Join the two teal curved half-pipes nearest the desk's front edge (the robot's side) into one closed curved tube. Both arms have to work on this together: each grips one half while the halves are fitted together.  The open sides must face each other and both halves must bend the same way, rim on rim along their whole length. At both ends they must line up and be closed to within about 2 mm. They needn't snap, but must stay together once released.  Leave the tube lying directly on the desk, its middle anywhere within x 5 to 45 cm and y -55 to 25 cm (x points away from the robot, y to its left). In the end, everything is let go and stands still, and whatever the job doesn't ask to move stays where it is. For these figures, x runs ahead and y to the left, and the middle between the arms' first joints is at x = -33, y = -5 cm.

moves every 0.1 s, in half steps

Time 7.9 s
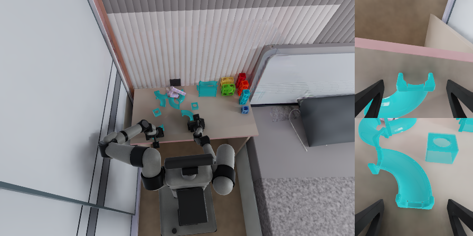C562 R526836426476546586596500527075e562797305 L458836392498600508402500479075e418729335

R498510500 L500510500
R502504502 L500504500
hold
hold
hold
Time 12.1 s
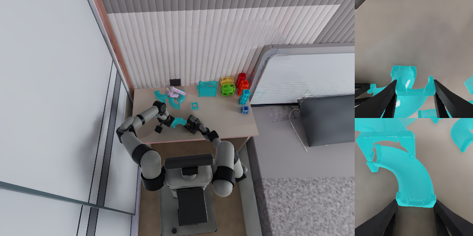C562 R511837418424547545551500586043e582789317 L481823411505600509415499552043e437731354

R490500499 L521518508498506500500
R492504497 L522518506
R492504497 L522512504500504500500
R492502497 L516508504
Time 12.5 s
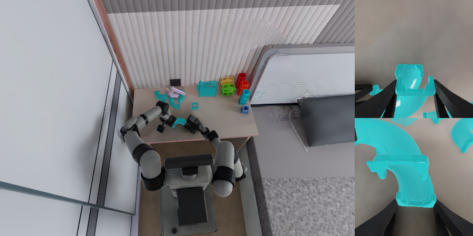C562 R510837419424547545551499586043e581789317 L484826413505600508416499555043e441734356

R492500497 L512508503498504500500
R492502497 L508508503
R494502497 L510506503
R494504495 L510506503
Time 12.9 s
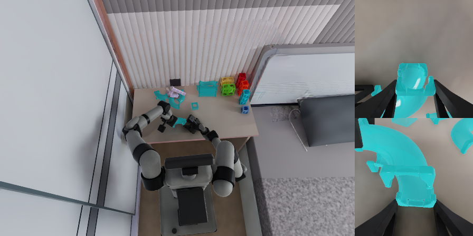C562 R510837419424546545551499586043e581789317 L486828414505600508417500556043e443735357

R494504495 L510506501500502500500
R494504495 L506506501
R494504495 L504504500
R495504493
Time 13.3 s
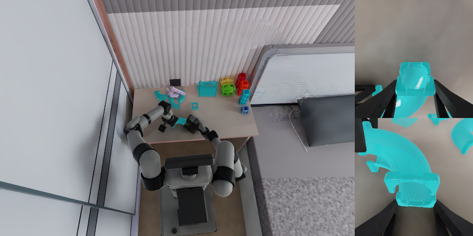C562 R510837419424546545551499586043e581789318 L487828414505600508417500556043e444735357

R496504496
hold
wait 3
L500504500500500500490
L500508502
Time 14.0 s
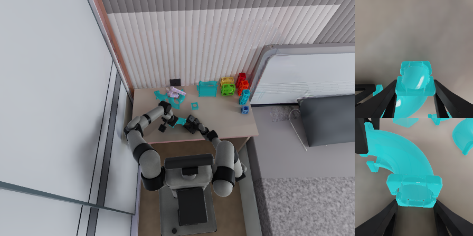C562 R509837419423546545550499586043e581789318 L487829414505600508417500556042e444736357

L498508502
L502508502
L502508502
L502510500
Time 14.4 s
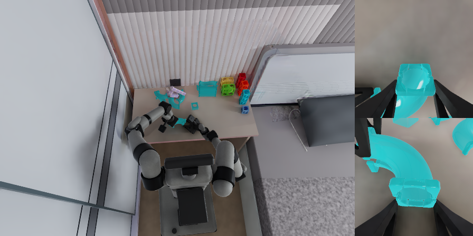C562 R509837419423546545550499586043e581789318 L487830414505600508417500556042e445737358

L502506500
hold
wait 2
L500504500
L500508500
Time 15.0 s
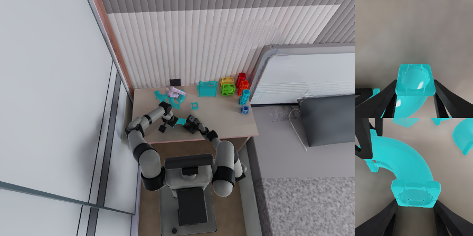C562 R509837419423546545550499586043e581789318 L487831415505600508417500556042e445737358

L500510500500498500490
L500510500
L500512498
L500508498
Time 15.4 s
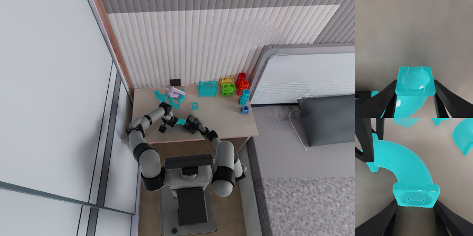C562 R509837419423546545550499586043e581789318 L487832415505600508417500556042e446738358

L500506500
L500504500
L500504500
L500504500
L500506498
L500506500
L500504500
L500504500
L500506500
L500504500
L500504500
L500506500
R500500500500500500528 L500506498500498500529
R500500500500500500528 L500506500500498500529
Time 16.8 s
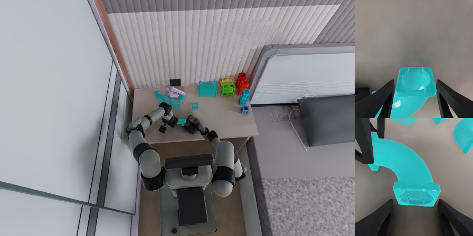C562 R509837418423546545550500586060e581789318 L487833414505600507417500555058e446738358

R500496500502500500516 L500502498500500500519
R500494504 L500498502
R500496504
R500496502
R502496502
R525472486 L494458495500496500500
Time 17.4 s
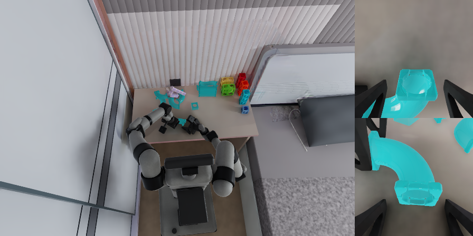C562 R509836418423546545550499587069e582788317 L487833414505600507416501555069e445737357

R551444473 L489416493498492500500
R559428473 L466396499500488500500
R545426474 L445400503502482502500
R518454482 L458444500502488502500
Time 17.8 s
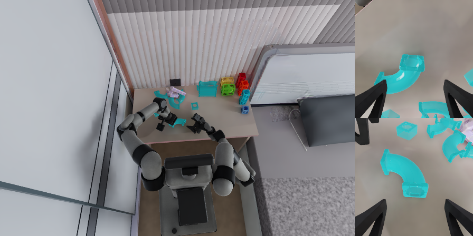C562 R518821414423545546551498586069e591785311 L482816412505600507412502547069e438727355

R509490493 L480478502
R503510494
R500506496
R500504498
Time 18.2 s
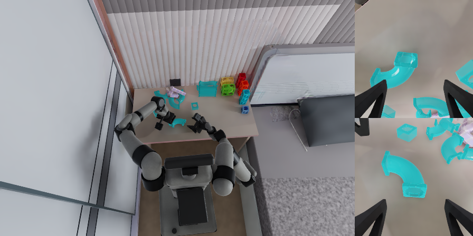C562 R519820413424545546550498586069e592784310 L481814413505600508411501546069e436725354

R500504498
hold
hold
hold
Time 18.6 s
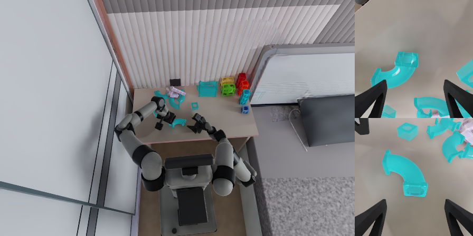C562 R519821413424546545550498586069e592784310 L481814413505600508412501547069e436725354

hold
hold
hold
hold
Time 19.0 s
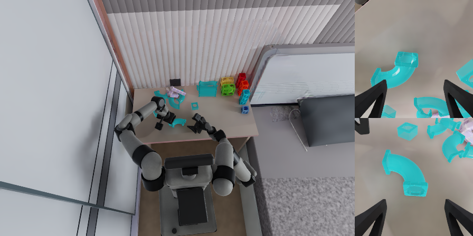C562 R519821413423546545550499586069e592784310 L481814413505600508412501547069e436725354

hold
hold
hold
hold
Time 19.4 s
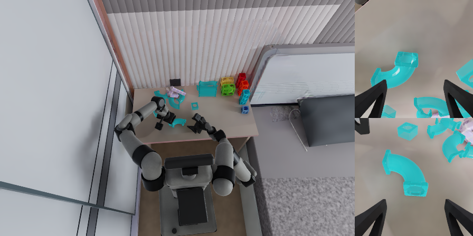C562 R519821413423546545550499586069e592784310 L481814413505600508412501547069e436725354

hold
hold
hold
hold
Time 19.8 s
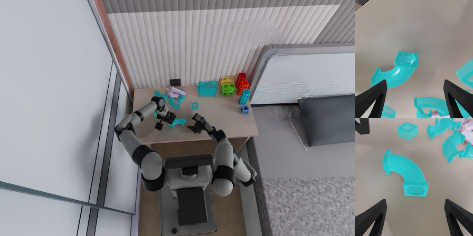C562 R519821413423546545550499586069e592784310 L481814413505600508412501547069e436725354

done
